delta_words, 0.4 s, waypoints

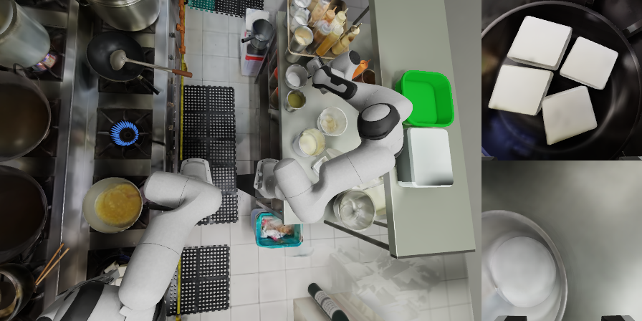R 570 908 572, -14 98 16, 63 21 -74, 41. L -522 956 -471, 0 100 1, -95 0 -32, 69. Camera 1045, 15 98 9, 99 -15 0

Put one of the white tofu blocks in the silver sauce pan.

R tipaway 0 close 1 L left 11 down 25 near 4 ccw 12 open 1
